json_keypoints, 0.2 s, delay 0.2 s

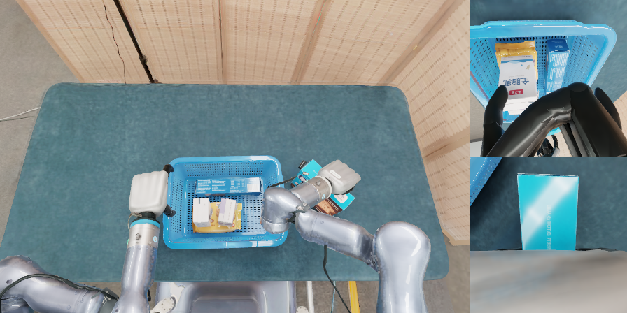R 445 -291 121, 11 11 -99, 69 -73 0, 59, tips -22 88 125, -34 137 136, -34 78 85, -46 79 69, -62 78 62. L 394 144 186, 21 -46 -86, 98 12 17, 99, tips 27 72 135, 37 157 132, 37 79 83, 48 81 66, 63 82 57. Camera 230 -16 856, 38 -1 -93, 3 -100 2
{"right": {"points": [432.0, -304.3, 239.3, 417.8, -262.5, 120.9, 472.2, -320.2, 120.5], "thumb": [-22.0, 87.8, 124.6], "index": [-33.9, 136.8, 136.4], "middle": [-34.4, 78.1, 85.4], "ring": [-46.5, 78.9, 69.4], "little": [-61.9, 78.3, 61.9]}, "left": {"points": [369.5, 199.6, 289.2, 452.5, 151.3, 195.8, 336.1, 136.7, 175.7], "thumb": [27.4, 72.4, 134.8], "index": [36.9, 157.4, 132.2], "middle": [37.3, 78.9, 83.1], "ring": [47.6, 81.1, 65.6], "little": [63.1, 81.7, 57.0]}}

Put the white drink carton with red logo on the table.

{"right": {"points": [431.9, -304.1, 265.4, 414.7, -259.0, 147.0, 475.2, -323.2, 146.6], "thumb": [-21.9, 88.1, 124.3], "index": [-33.9, 136.3, 136.3]}, "left": {"points": [362.5, 156.2, 296.8, 436.3, 104.4, 197.8, 318.4, 92.1, 187.8]}}
